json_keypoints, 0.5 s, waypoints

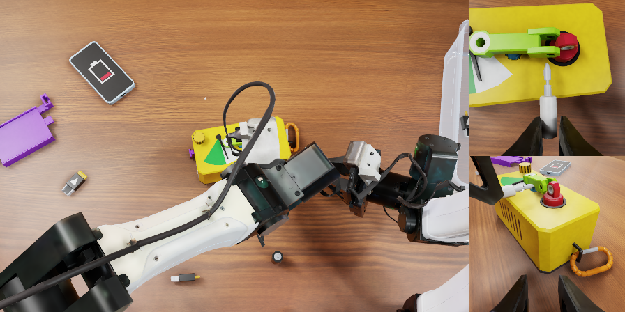R 271 -124 59, 37 89 -27, 92 -39 0, 21. L 258 -24 89, 50 -3 -86, 10 -99 9, 10. Camera 19 35 906, 31 -2 -95, -1 -100 1
{"right": {"points": [226.3, -230.0, 91.4, 252.6, -115.7, 59.1, 290.0, -131.5, 58.9]}, "left": {"points": [197.2, -20.2, 193.0, 259.0, -38.4, 90.7, 256.0, -8.7, 88.0]}}

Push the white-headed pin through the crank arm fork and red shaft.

{"right": {"points": [226.5, -230.2, 91.3, 253.2, -116.0, 59.0, 289.7, -131.5, 58.9]}, "left": {"points": [202.3, -25.1, 191.5, 263.3, -38.6, 88.6, 261.2, -18.8, 86.7]}}
